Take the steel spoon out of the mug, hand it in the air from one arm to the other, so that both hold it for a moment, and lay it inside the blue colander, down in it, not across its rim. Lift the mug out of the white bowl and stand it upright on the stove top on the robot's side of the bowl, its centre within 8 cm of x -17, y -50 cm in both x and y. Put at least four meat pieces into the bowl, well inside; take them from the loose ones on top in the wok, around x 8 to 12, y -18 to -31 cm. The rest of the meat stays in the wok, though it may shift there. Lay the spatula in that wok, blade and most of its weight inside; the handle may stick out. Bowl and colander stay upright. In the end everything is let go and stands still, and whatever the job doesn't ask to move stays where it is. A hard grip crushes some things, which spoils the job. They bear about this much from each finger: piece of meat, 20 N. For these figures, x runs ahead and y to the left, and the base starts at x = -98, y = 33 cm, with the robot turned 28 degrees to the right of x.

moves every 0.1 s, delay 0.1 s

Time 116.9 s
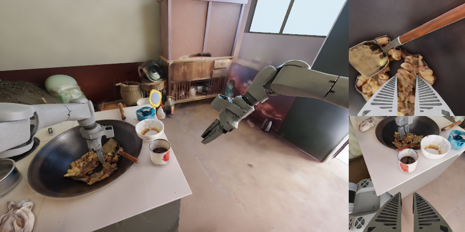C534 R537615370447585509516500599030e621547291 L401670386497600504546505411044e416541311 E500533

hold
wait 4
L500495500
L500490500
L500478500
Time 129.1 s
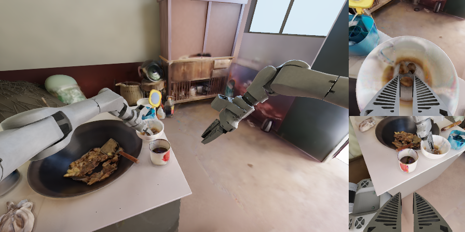C534 R537615370447585509516500599030e621547291 L465653425530585543582500443032e423547313 E500533

hold
L499500501500500500524
L499500500500500500524
L499499501500500501514
hold
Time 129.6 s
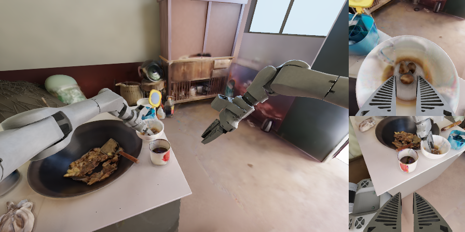C534 R537615370447585509516500599030e621547291 L464654425530585543582500443054e423547313 E500533

hold
hold
hold
L498488498
L497476495
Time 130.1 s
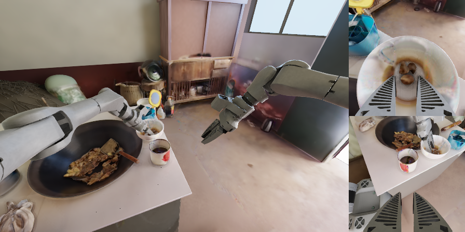C534 R537615370447585509516500599030e621547291 L464652425529585543582501443055e421545312 E500533

L493456490
L488443485
L473451476497498502500
L461465469495496505500
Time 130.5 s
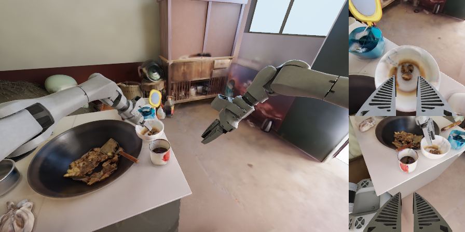C534 R537615370447585509516500599030e621547291 L459634419528586542583500444055e411540308 E500533

L449484463492495507500
L443497458491495508500
L442503456490495508500
L442504456490495507500
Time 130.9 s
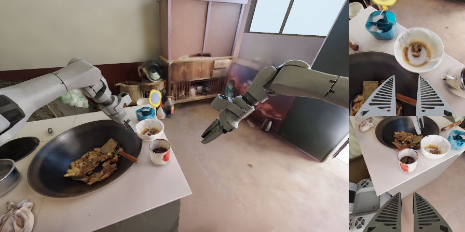C534 R537615370447585509516500599030e621547291 L437631402515593533586503449055e402533301 E500533

L442503458491495507500
L441504459491495508500
L443507462493495507500
L445508466494495506500
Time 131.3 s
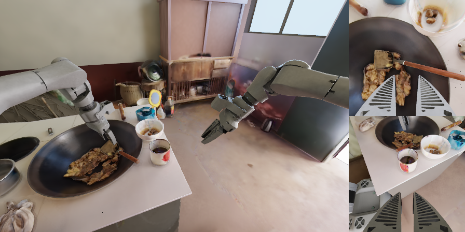C534 R537615370447585509516500599030e621547291 L413636385503598520589507455055e397528295 E500533

L448522462494496505500
L450527464495497504500
L455535465495498503500
L459538467496498503500
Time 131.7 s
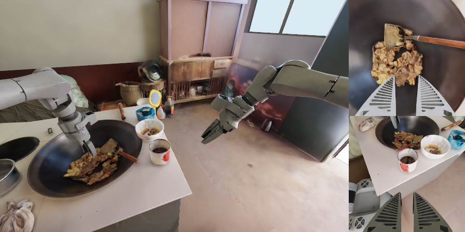C534 R537615370447585509516500599030e621547291 L392647370495599512590510458055e392528290 E500533

L470530475497498502500
L478521481
L491510492e499498498
L498504496e501496501
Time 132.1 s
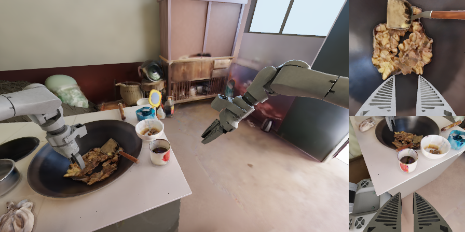C534 R537615370447585509516500599030e621547291 L382657361492599508591510459055e390530287 E500533

L503495507
L503498504
L503500501
L503500501
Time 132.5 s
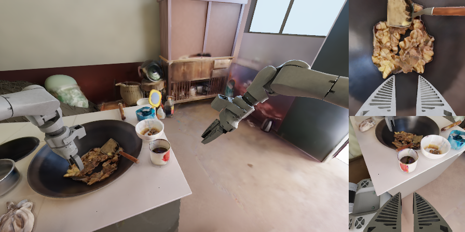C534 R537615370447585509516500599030e621547291 L382656362492599509591511459055e390529287 E500533

L502500500
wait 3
L500512502
L499524505500501500500
L497534504
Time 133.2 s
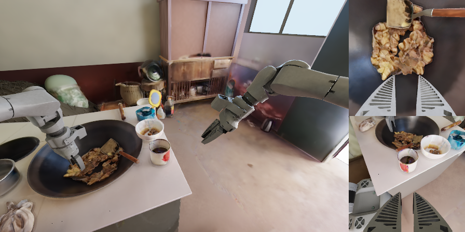C534 R537615370447585509516500599030e621547291 L383660364493599510591510459055e391531288 E500533

L496536503
L496529501
L497521500
L497515500
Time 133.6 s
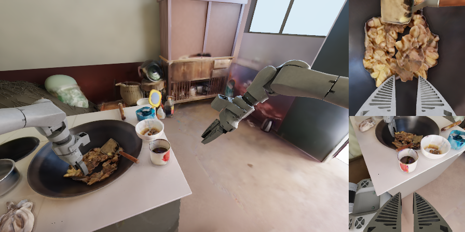C534 R537615370447585509516500599030e621547291 L382670365494599510591510459055e394536292 E500533

L497513500
L497508500
L497503499
L497501499
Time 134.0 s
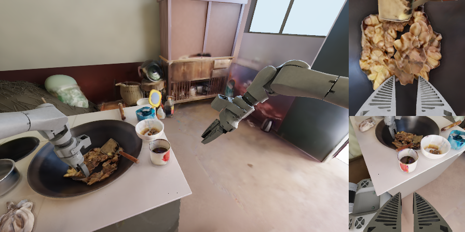C534 R537615370447585509516500599030e621547291 L382673365494599509591510459055e395538293 E500533

L497501499
L498501499
L498501499
hold
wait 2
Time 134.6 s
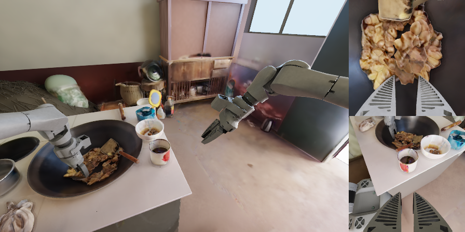C534 R537615370447585509516500599030e621547291 L382674365493599509590510459055e395538294 E500533

hold
L499500500499500500481
L499500500499500500481
L501499501500500500492
hold
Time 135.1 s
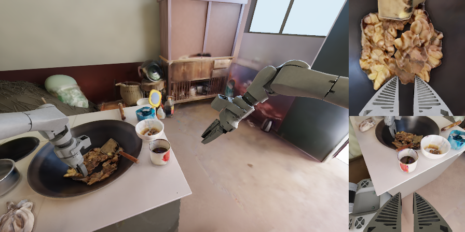C534 R537615370447585509516500599030e621547291 L381674365492599509590511458037e395538294 E500533

hold
hold
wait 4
L500500500500500500504
hold
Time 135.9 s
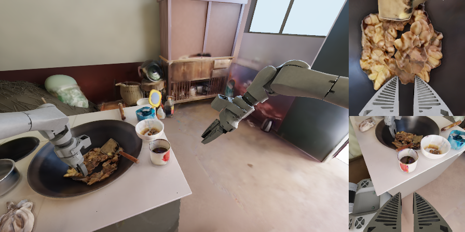C534 R537615370447585509516500599030e621547291 L381674365493599509590510458038e395538294 E500533

hold
hold
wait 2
L500500500500500500494
L500500500500500500494
